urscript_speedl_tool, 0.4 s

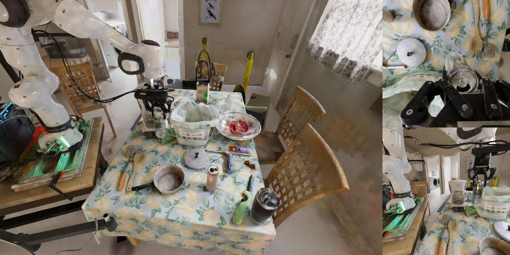R -165 468 685, -2 100 0, -99 -2 14, 56. Camera 778, 0 62 79, 100 0 0

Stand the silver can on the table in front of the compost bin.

speedl(in_tool([0.003, 0.002, 0.116, 0.00, 0.00, 0.00]), a=5)
rq_move(207)
